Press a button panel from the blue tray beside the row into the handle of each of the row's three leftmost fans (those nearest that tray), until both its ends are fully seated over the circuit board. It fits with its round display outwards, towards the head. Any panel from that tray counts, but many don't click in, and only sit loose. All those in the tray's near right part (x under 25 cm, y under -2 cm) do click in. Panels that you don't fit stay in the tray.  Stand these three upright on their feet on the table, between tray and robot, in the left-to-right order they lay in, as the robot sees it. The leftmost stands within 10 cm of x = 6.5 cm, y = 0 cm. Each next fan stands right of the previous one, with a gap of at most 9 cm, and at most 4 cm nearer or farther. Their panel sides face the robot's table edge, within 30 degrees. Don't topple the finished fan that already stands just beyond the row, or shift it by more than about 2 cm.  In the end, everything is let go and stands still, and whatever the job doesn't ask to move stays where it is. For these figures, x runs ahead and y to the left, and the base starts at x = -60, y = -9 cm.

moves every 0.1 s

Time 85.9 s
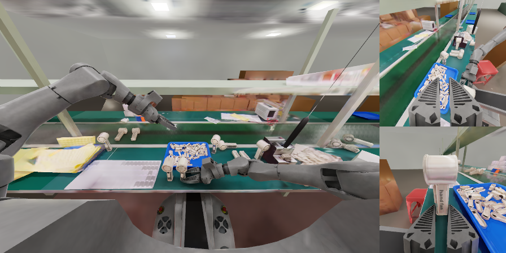C530 R488647351410541513514500599038e611573284 L479578385564570532540505409029e384527287 E500530

hold
hold
hold
R500501500500500501519 L495495499
R500501500500500501519 L490490497
R509497500500501500517 L487484495
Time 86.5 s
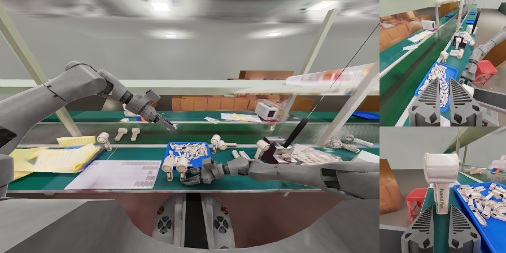C530 R489647350410541513514500599053e612572284 L476576384564570532540505409029e384526285 E500530

R516491499501501500505 L485481495
R525488501 L483479495
R528486502501500499500 L483479495
R521486513502497489466 L486481496
R514488522503495480466 L488483496
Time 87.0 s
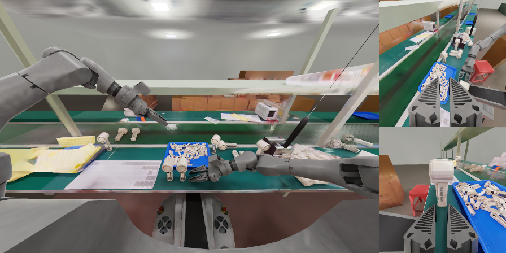C530 R499644350413547512513499599037e618566282 L469568381564570532541504409029e382521281 E500530

R510487529504494474484 L494489498
R508488531504494472500 L499495501
R505487531505493472500 L501497501
R504488530505492472500 L501497500
R504488529504492472500e456480552 L501498500
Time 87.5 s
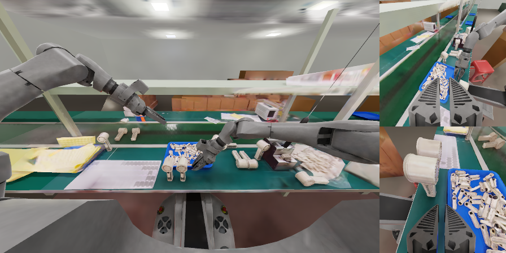C530 R506641363449586506496490599019e607552306 L467566380564570532541505409029e381520279 E500530

R503487531504493472500e447477551 L502498500
R500488529504493473500
R501488529505492472500
R501486534505492470500
R500485537505491467500
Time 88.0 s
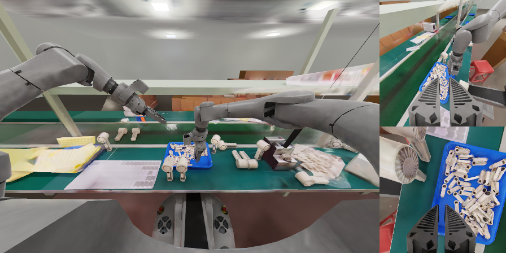C530 R511639375495600507480492598019e578539325 L467566380564570532540505409029e381520279 E500530

R497489534505492473500
R492494529504493481500
R496507522502495490500e451505492
R495517516500497497500e470511491
R494509510
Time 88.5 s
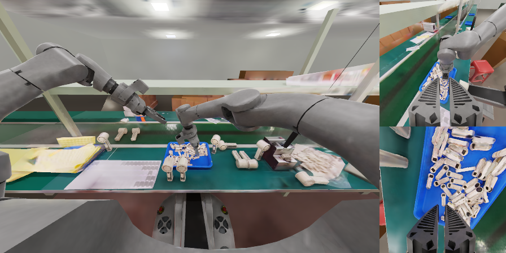C530 R514640390525596513471495596019e546538325 L468566380564570532540505409029e381520279 E500530

R494504501
R497502497
R498502498
R498502499
hold
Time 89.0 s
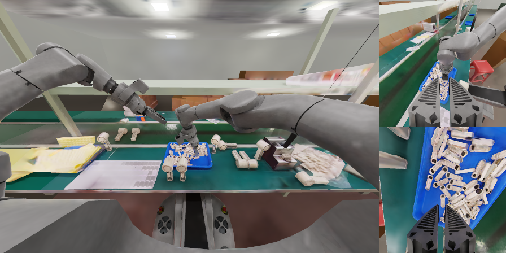C530 R513641390524596512470495595019e544539324 L468566380564570532540505409029e381520280 E500530

R498501499
hold
hold
hold
Re499484503
hold
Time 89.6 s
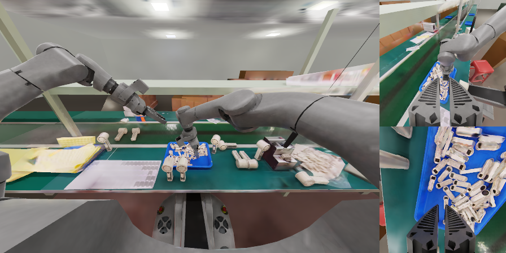C530 R513643388524596510471497596019e544538324 L468566380564570532540505409029e381520280 E500530

R495491508503499500500
R499497505
R504498507
R502498505
R501499502
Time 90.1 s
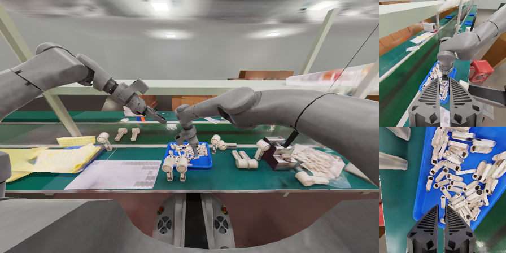C530 R512641390524596512470495595019e544536325 L468566380564570532540505409029e381520280 E500530

hold
hold
hold
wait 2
R501503500
R502505501
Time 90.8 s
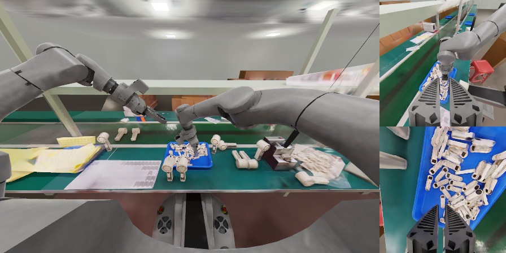C530 R513641390524596513470495595019e544536325 L468566380564570532540505409029e381520280 E500530

R502506501
R503507501
R504507501
R504506501
R504507502
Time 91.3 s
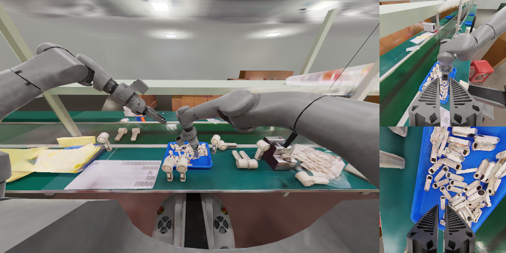C530 R513644390524596512470495595019e544538324 L468566380564570532540505409029e381520280 E500530

R505507503
R504506502
R503507501
R503508501
R502507501
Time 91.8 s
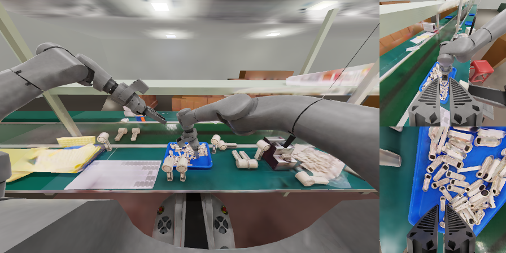C530 R514647391524596512470495595019e543540324 L468566380564570532540505409029e381520280 E500530

R502505501
R502505501
R502504501
R502504500e501501500
R503504500
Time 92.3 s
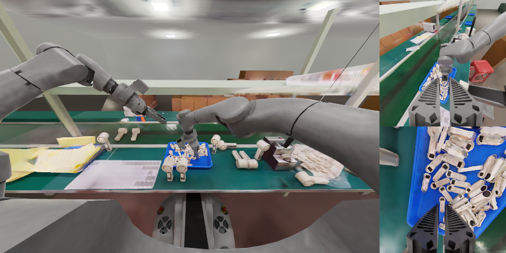C530 R514648391524596513470495595019e542542323 L468566380564570532540505409029e381520280 E500530

R500500500
R500500500
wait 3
R501500500500500500481
R501500500500500500481
R501500500500500500486
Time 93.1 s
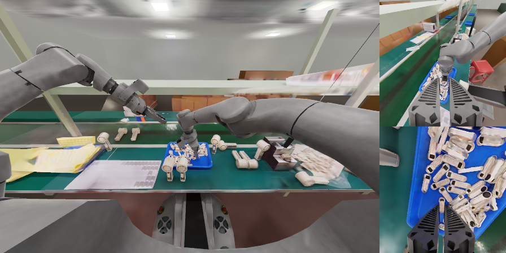C530 R514648391524596513469495595014e542542323 L468566380564570532540505409029e381520280 E500530

R501500500500500500486
R501500500500500500486
R500490500
R499480500
R496468497500499508490
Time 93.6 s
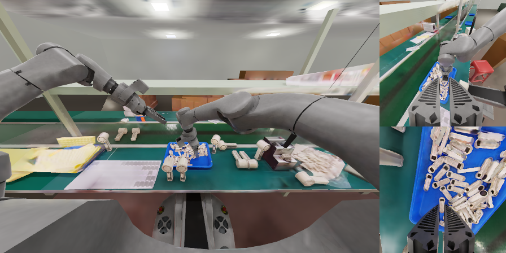C530 R513644390522597513468495595014e547537324 L468566380564570532540505409029e381520279 E500530

R493461493500498515490
R497453491501496524490e589438511 L504506496507503494500
R501467496502497517490 L504506496507503494500
R499466492501496521490 L501522490506503494500
R488459485501493530490 L510519486514506487500
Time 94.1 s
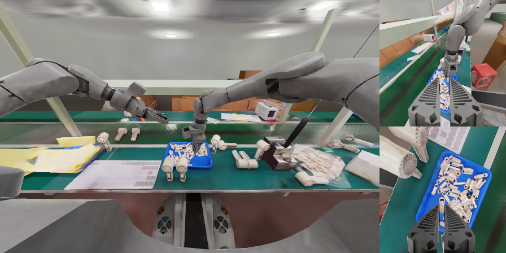C530 R508628384485598514464482591014e580518326 L471564379573557538536514408029e380522269 E500530

R492452484501493534490 L510531481518507484500e496532457
R491451482500493535490 L517542474521510479500e496574461
R491451483501493536490 L519546469526512475500e501601462
R491451482501492536490 L517548465528512471500e511614466
R491452480501492536490 L515546462527511471500e525611477
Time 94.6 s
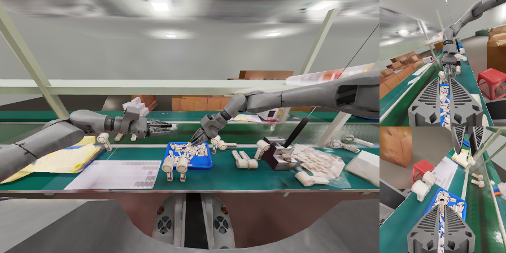C530 R502603375429570508469459586014e613524309 L479573371591520537529536411029e381546260 E500530

R489456480500494532490 L518533471525509475500e533592495
R486461480500495527490 L522522480522508478500e538573513
R483471483500497515490 L521505495513504488500
R482481485499499505490 L518495507506500496500
R487487492 L510496505
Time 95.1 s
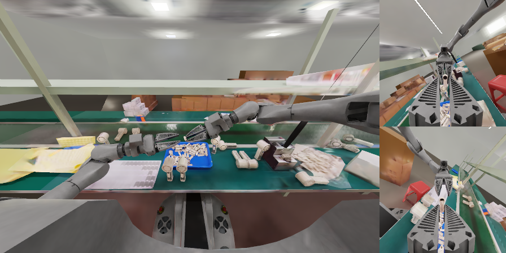C530 R494589366411546502477451584014e618532303 L487580365595490530531549419029e392572262 E500530

R496492499 L504499501e498497502
R499495502 Le497495501
R499495502 L499499501
R499496502 L499498501
R499496502 L499498501
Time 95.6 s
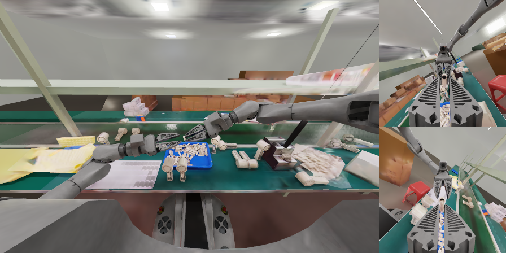C530 R494588366411546502477451584014e618531302 L489581364595490530531550419029e392572263 E500530

R499497501
R499498501
hold
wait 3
L502499500499499501500
L505498500
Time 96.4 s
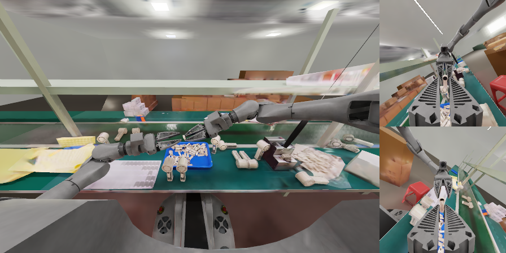C530 R494587366411545503478451584014e618531302 L489578365595489531532550419029e391571262 E500530

L505502499
L505504499499500502500
L506503500498499503500e494491499
L505503500498499503500e494490499
L506505499
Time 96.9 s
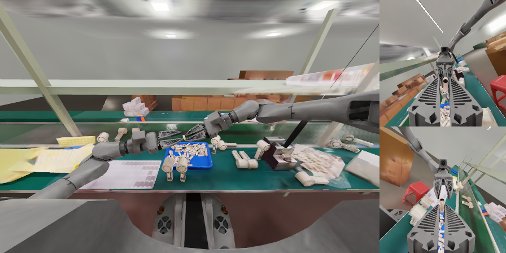C530 R494587366411545503478451584014e618531302 L491577365594491532532549419029e389568261 E500530

L506505500
L506505500
L505504501
L504504501500500501471
L502503500500500501471
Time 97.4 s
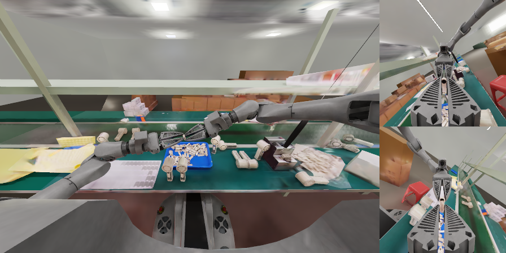C530 R493587366411545503478451584014e618531303 L493578365594492532532549419016e389568262 E500530

L501503500500500501485
L501503500500500501485
L501503500500500500485
L501503500
L501502500
hold
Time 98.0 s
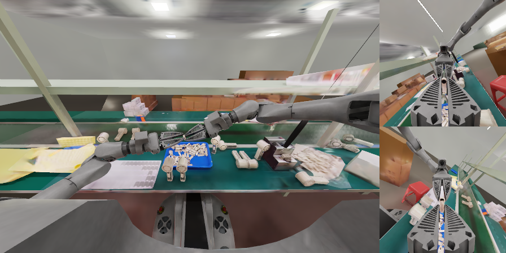C530 R494587367411545503478451584014e618531302 L493578365594492532532549419016e390569262 E500530

hold
hold
R500499498
R500499498
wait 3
R499500498500499500520
R499500498500499500520
R499499499501500501517
hold
R502501501
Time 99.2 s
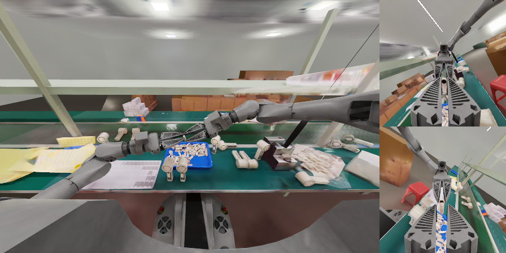C530 R493586366410544503478450584032e618531302 L493579366594492532532549419016e390569262 E500530

R501502500
R501502500
R512496501
R522490501
R535493508506498494521
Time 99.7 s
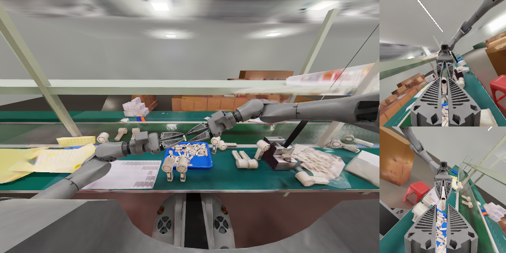C530 R500586366412547503476450583038e620530300 L493579366594492532532549419016e390569262 E500530

R544499514512497488521
R551506519518495484511
R553509521520494482500
R553512521519493482500 L500502506494500505490
R552514520518492481500 L499504512489499510490
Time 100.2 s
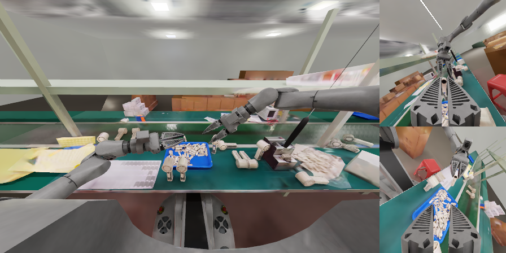C530 R527594375429570512450439561052e623525297 L494580367595498532529546416016e388566263 E500530

R551518520517491481500 L497503519485497514490
R549519520515490481500 L497504521482496516490
R548523518513489481500 L497504522481495516490
R545524517513489481500 L497504522482494516490
R544526517511489481500 L497502523483493516490
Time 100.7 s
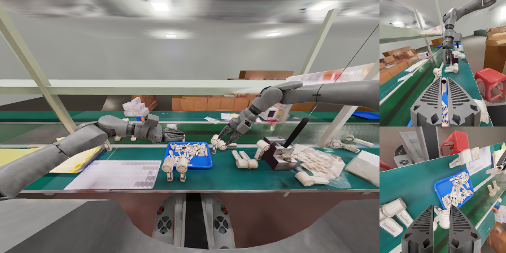C530 R555607385456587521420451533052e622524298 L493586377587535534526524407016e383549272 E500530

R543528516510488481500 L497499524483492516490
R542531516508488482500 L497496524484491516490
R540533514506489482500 L498493524485490516490
R539536514506489481500 L498492523488491514490
R539538513505488481500 L500489520491492512490
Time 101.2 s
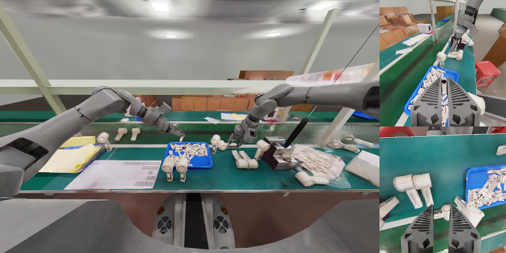C530 R579623395483594528402480509052e620525302 L491591387567567531537505407016e389540291 E500530

R534536509503490484500 L500491513496495506490
R529531507502491487500 L501490506
R515518503501495493500 L499498501
R503507498
R499502499
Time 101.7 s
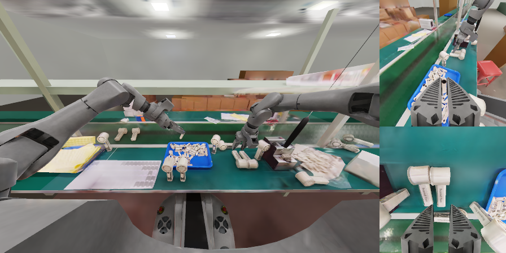C530 R588633398495595530400495498052e617527304 L492589390565570531539505408016e391538296 E500530

hold
hold
hold
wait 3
R500503501
R500506502
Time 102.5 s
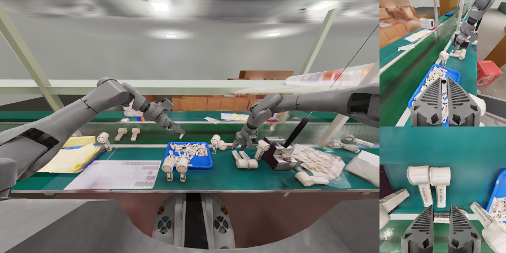C530 R588634398495595530400495499052e617528304 L491589390564570532540505408016e391538296 E500530

R500506502
R501506502
R501506502
R500505502
R500505502
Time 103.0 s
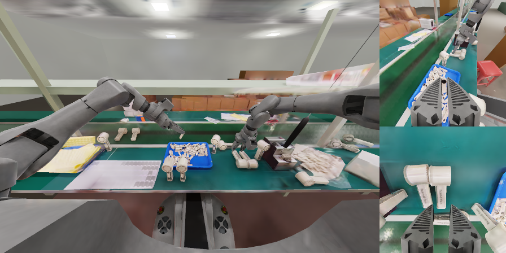C530 R588637399495595530400495499052e616529305 L491589390564570532540505408016e391538296 E500530

R500506503
R500506502
R500506502
R501506503
R501506503
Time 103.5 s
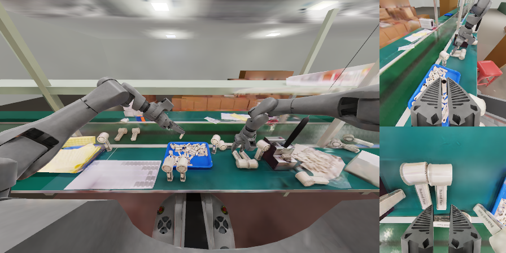C530 R588640400495595530400495499052e615530306 L491589390564570532540505408016e391538296 E500530

R500506502
R500506502
R500506502
R500506502
R500506502
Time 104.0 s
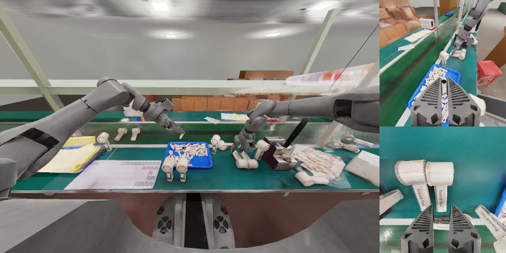C530 R588643401495595530400495499052e614532307 L491589390564570532540505408016e391538296 E500530

R500506503
R500507503
R500507502
R500507502
R499504502
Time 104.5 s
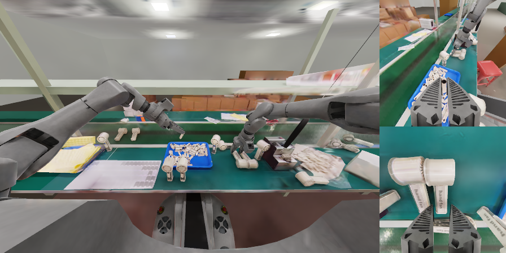C530 R588646402495595530400495499052e613533308 L491589390564570532540505408016e391538296 E500530

R499505502
R499506502
R500505501
R499504502
R499505503
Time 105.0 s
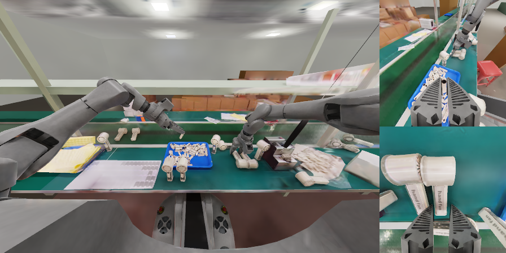C530 R588648402495595530400495499052e612534309 L491589390564570532540505408016e391538296 E500530

R499505502
R500503501500500500460
R500501500500500500460
R499500500500500500461
R499500500500500500461
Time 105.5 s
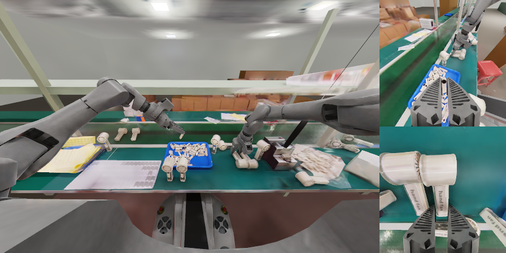C530 R588649403495595530400495499040e611534309 L491589390564570532540505408016e391538296 E500530

R499500500500500500461
R500500500
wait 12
R500488497
R500477494
R498464492
R498458491
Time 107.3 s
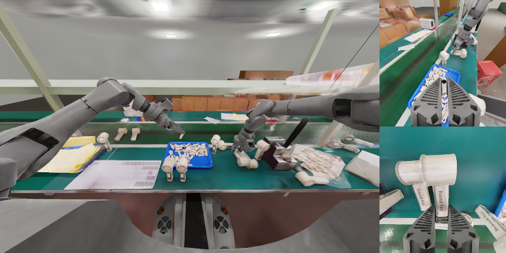C530 R588640400496595530400496499040e615531306 L491589390564570532540505408016e391537296 E500530

R492459490501506505490
R487463488502512508490
R478469488505521513490 Le499494501
R469472489506527518490 Le499493501
R467475487505530521490 L498498503
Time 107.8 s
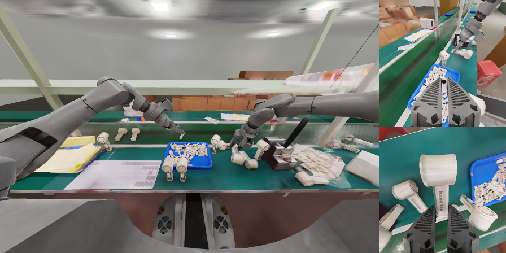C530 R577626391487592536408475530039e625528294 L491589389564570531540505408016e391536296 E500530

R467476488505531521490
R467479489504531522490
R467482488503531523490
R467484490502530523490
R467485491500529524490
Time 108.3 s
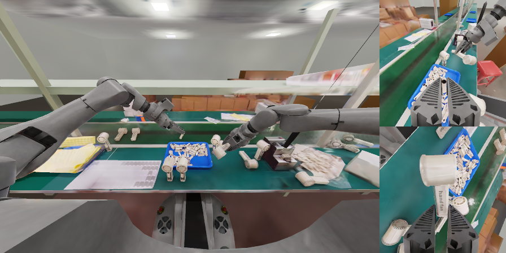C530 R558618384475582551454444569039e631532280 L491589390564570532540505408016e391536296 E500530

R468487493499528525490
R468488494499528525490 Le499494501
R468491495498527525490 Le499493501
R469493495497525526490 L498498502
R468495496495523527490
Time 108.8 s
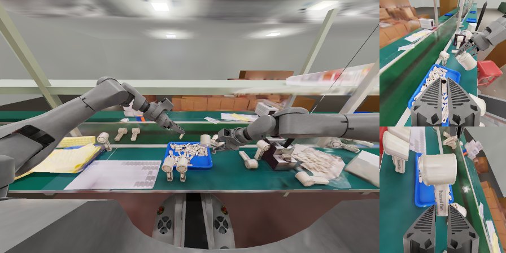C530 R539613381466571562522442579039e631534279 L491589390564570532540505408016e390535296 E500530

R467496498495523527490e498503505
R465496501495522528490
R464494503494520529490
R464496505493520531490
R464497506492519532490
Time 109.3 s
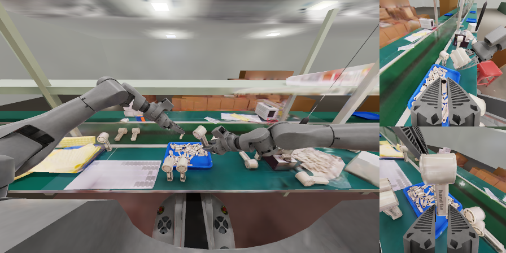C530 R521611382457559568573478565039e629539281 L491589390564570532540505408016e390534296 E500530

R464501507491518532490
R465503508490517532490
R464506507489516533490 L504504501e502497504
R465508509489516533490 L509508503e504499506
R466509510488514533490 L511510506
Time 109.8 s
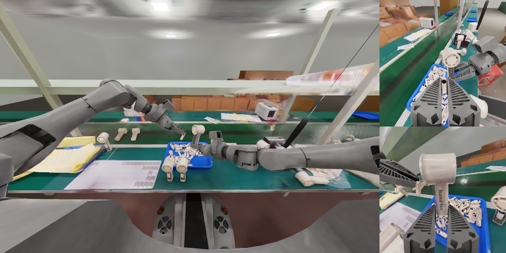C530 R505613386449546572586530542039e625550284 L493591390564570532540505408016e391534297 E500530

R464507511488513534490e478532515 L515512506
R470507512489511530490e478530513 L514512505
R473506510491509525490 L511512505
R486501507496506514490 L506508503
R495500502499502505490 L502504502
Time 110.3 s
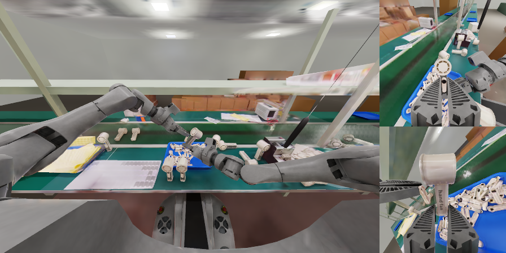C530 R491616390442534574567572519039e615564289 L498595392565569531540504408016e394537300 E500530

R501497503 L500502502
R502495504 L500502501
R502495504
R502495505 L500502501
R502497504
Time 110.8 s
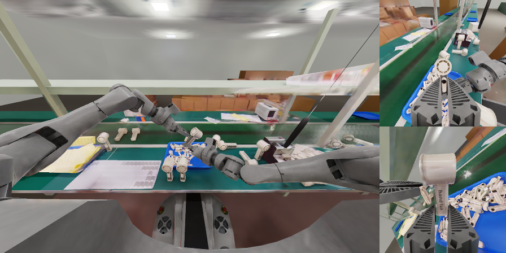C530 R491616390442533574566573519039e615564289 L499596393565570531540505408016e394537300 E500530

R501498502
R501498502
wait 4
L500502501
L502504502500499501490
L503505502
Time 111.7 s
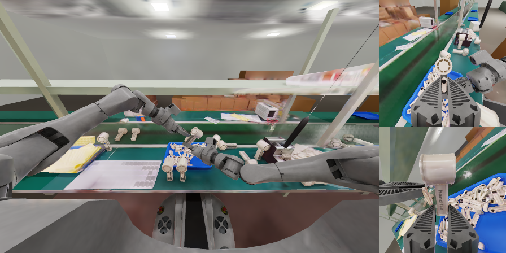C530 R491615391442533574566573519039e615564289 L499597393564570532540505409016e395538301 E500530

L502506501499499502490
L503505501
L503503502
L502504502
L502505501
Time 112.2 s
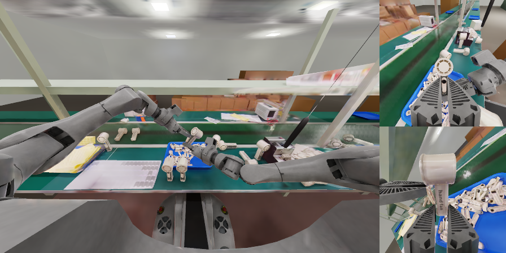C530 R491615391442534574566573519039e615564289 L501598394563571532541506409016e396538303 E500530

L502504500
L502504500
L502504500
L501504500
L500500500
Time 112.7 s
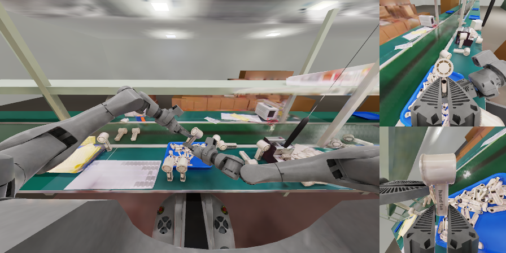C530 R491616391442534574566573519039e615564289 L502599395563571533541506409016e397539304 E500530

L500500500
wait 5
L501502500
L502502500
L502503501
L502503501
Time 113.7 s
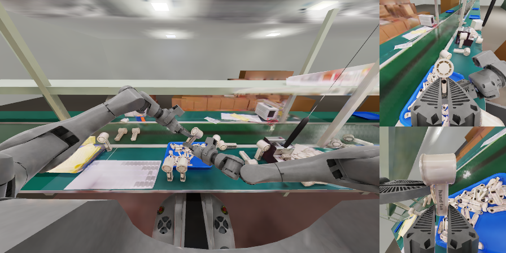C530 R491615391442534575566573518039e615564289 L503599395563571532541505409016e398539304 E500530

L503503501
L500500500
R498499499 L500500500
R498499498
R498499498
R498499499 L499499499500500500514
R498499499 L498498499500500500508
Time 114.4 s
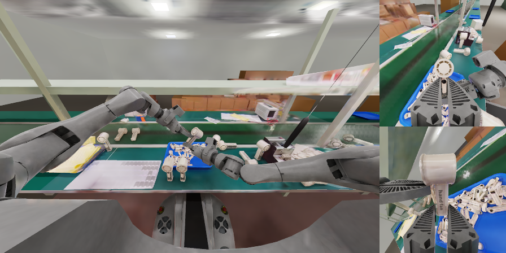C530 R491615391442533575566573519039e615564289 L503600396562571532541505409019e398539305 E500530

R498499499 L498498499500500500506
R502503500
R503503500 L497494498
R503503501 L493490496
R502503501 L490494495
